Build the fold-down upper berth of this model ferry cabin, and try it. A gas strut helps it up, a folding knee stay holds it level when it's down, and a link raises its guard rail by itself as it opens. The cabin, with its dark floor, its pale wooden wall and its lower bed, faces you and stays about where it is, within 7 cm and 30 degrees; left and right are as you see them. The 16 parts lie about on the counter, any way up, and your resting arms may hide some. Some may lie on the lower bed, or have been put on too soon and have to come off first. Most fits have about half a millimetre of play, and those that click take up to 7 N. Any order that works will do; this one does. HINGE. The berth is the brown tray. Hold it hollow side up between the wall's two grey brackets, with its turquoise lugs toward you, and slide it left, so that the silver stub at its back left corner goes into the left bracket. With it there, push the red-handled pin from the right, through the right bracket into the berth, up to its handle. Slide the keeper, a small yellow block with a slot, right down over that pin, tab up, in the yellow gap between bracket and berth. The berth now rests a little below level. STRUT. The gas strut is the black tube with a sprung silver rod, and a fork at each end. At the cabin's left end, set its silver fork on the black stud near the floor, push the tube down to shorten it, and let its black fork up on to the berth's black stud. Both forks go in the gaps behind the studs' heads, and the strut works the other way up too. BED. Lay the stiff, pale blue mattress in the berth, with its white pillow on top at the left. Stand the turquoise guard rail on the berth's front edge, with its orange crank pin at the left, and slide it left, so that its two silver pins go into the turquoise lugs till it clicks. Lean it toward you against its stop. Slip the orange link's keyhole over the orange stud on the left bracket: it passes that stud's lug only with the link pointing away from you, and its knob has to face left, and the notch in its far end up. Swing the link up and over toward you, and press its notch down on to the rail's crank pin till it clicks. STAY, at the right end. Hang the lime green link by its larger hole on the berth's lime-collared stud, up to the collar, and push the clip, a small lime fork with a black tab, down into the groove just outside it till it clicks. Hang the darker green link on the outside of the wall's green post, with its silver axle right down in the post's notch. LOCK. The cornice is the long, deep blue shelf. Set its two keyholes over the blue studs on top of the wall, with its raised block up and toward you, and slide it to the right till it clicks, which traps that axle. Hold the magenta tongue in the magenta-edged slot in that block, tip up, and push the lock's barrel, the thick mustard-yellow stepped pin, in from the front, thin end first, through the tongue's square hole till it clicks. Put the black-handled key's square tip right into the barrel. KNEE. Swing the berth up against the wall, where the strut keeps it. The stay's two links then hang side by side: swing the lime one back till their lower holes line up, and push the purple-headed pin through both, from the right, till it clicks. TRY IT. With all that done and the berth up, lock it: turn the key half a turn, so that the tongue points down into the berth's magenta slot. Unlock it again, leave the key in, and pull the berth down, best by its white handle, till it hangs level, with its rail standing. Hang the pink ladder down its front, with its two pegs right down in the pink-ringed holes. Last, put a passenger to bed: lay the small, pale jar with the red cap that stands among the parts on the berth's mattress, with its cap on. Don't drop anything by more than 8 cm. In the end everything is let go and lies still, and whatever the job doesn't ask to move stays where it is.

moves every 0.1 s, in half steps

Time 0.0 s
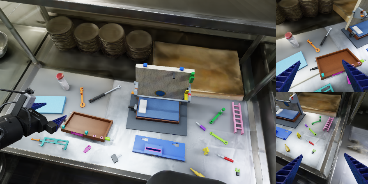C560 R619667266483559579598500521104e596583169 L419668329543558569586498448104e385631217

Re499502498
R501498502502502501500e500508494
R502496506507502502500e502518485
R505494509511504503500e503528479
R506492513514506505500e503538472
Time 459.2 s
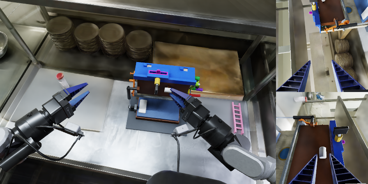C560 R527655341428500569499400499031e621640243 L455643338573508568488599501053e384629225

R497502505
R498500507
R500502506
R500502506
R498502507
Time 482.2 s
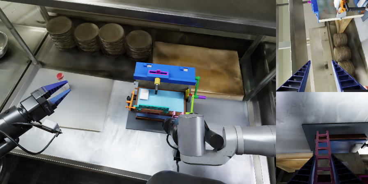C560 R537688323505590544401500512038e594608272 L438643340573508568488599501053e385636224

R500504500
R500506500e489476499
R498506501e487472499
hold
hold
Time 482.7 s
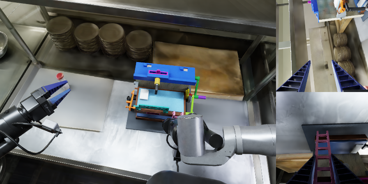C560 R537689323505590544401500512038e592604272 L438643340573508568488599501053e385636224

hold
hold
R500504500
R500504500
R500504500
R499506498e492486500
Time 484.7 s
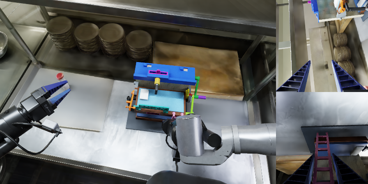C560 R536691323505590543401500512046e592603272 L438643340573508568488599501053e385636224

hold
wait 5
R504500478496498501500e511498493
R515498432488494503500e539496477
R520496395485490504500e558496462
R516496411489490505500e547496467
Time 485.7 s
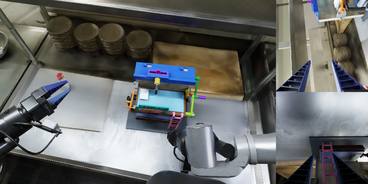C560 R540690309502593537400499507046e598603267 L438643340573508568488599501053e385636224

R505498457495494503500e523498484
R499498490
hold
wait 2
R505498503e507502496
R526496512499500504500e531510477
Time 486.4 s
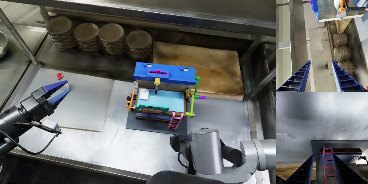C560 R542690306499594535400497505046e603603263 L438643340573508568488599501053e385636224

R556492524500502508500e561516451
R591486532504506507500e579520425
R620484532505510505500e582518404
R641484524508510500500e574512389
R654482513509510495500e560504385
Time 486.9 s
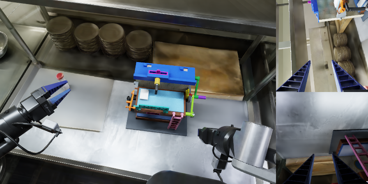C560 R566687313497592539401494508046e620606244 L438643340573508568488599501053e385636224

R647482500508508492500e541496392
R621484495508506490500e523490415
R577490494504504491500e511492449
R532496498e504498482
R506498500
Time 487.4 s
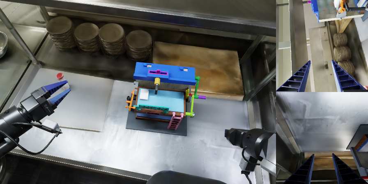C560 R590683312505590543401501511046e626605226 L438643340573508568488599501053e385636224

hold
hold
hold
L499502502498498499500e500500500
L491504513494492493500e501504502
L481508528490486486500e502510506
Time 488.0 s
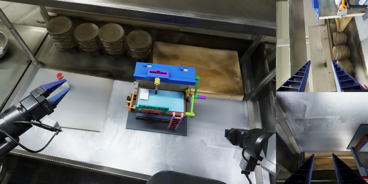C560 R590683312506590543401501511046e626605226 L436643342570508571492600498053e385637224

L473516538486482479500e503518512
L463524549482476472500e504524514
L455532557478470464500e505528517
L451538563476466457500e506532521
L447546564475464453500e509534525
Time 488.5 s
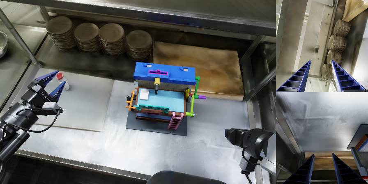C560 R591683312506590543401501512046e626605226 L425651356551503586526595481053e386644228

L447556564474464449500e510536528
L448564561473462447500e511538532
L451570557475460445500e513538534
L458572551477462446500e516536537
L464578545479462446500e517534539
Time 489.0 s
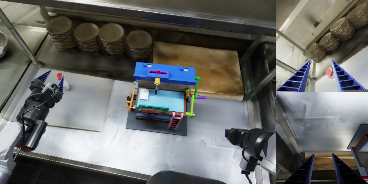C560 R591683312506590543401501512046e626605226 L411668371519506598575563481053e389653237

L469578539482462447500e519532540
L478576533484462448500e520530542
L482570527488464454500e520526542
L491564519491466459500e521522540
L493558514494468462500e521520538
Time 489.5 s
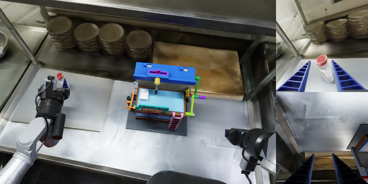C560 R591683312506590543401501512046e626605226 L405686378490515598597522507053e394660247

L499550511495470466500e520518536
L498540507497474472500e519514532
L501532504500478477500e515510527
L501526502500482484500e512508522
L504518501499488488500e510506516
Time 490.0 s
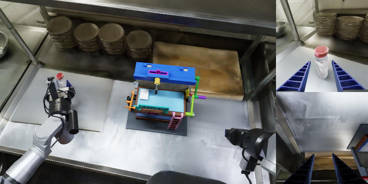C560 R591683312506590543401501512046e626605226 L404694380474520594597502526053e398663254

L502510499500494492500e505502509
L500506500e501500504
hold
hold
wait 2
L499508504
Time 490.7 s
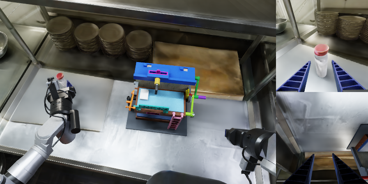C560 R591683312506590543401501512046e626605226 L404695380472521594596499529053e399663255

L497516511
L497520513
L497520511
L500512506
L499510504
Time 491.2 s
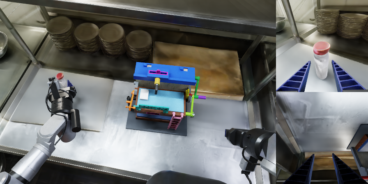C560 R591683312506590543401501512046e626605226 L404699382472521594596499529053e401665257

L500510506
L499510504
L501508504
L502508506
L501508504
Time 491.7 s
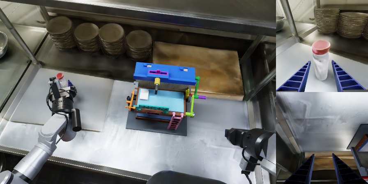C560 R591683312506590543401501512046e626605226 L403701384472521594596499529053e402666258

L499508504
L499510504
L499508504
L501506502500498500460
L502502499500498500460
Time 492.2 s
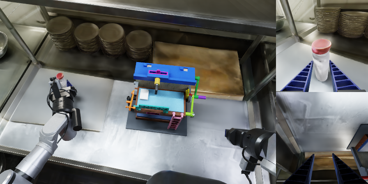C560 R591683312506590543401501512046e626605226 L403702385472521594596499529037e403667258

L502502499500500500460
L502502499500500500468
L502502499500500500468
L499502498500500500468
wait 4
L500484500e494492500
L500456500e480476501
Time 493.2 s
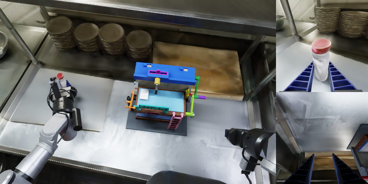C560 R591683312506590543401501512046e626605226 L403701384472522593596499529033e403666258

L501444502e478470502
L501460504e488482503
L501486502
L499494502
L499494502
L499494502
L499494502
L499494502
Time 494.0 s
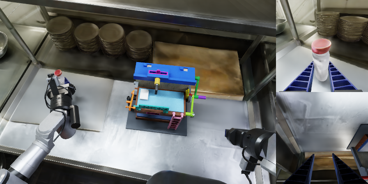C560 R591683312506590543401501512046e626605226 L403695384472521594596499529033e401663259

L498496501
hold
hold
L505496503501500498490e501500502
L517488510503498489490e505498511
L537474521508496475490e511496524
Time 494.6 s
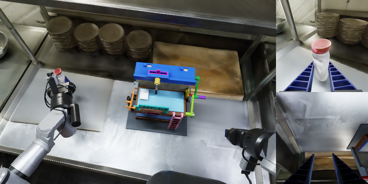C560 R591683312506590543401501512046e626605226 L405693386471521593595493531033e401662261

L558460530512494466490e516494535
L574448536511494458490e520490544
L591436540513494447490e525484553
L605426538513494441490e528480559
L619418534512494437490e534474563
